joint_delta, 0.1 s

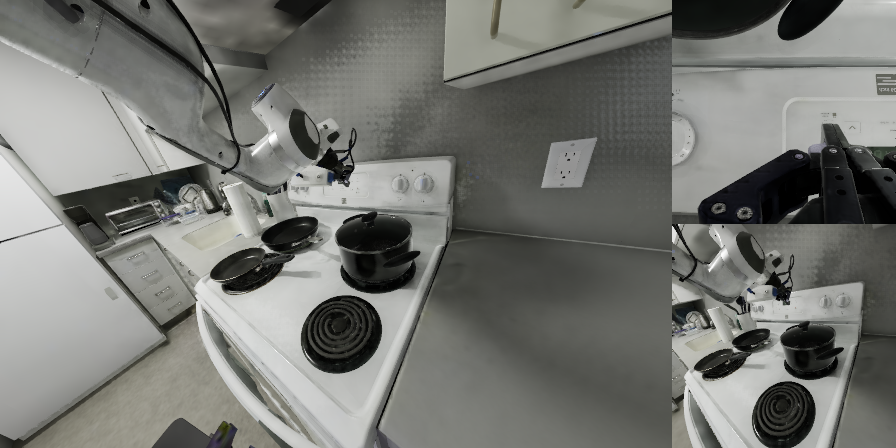R joints -6 11 2 -110 -25 163 32, 756 -46 251, 66 -17 -74, 26 96 2, 0. Camera 160 -277 401, 81 42 -41, 36 -91 -21

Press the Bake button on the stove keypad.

R522562478581457501545500
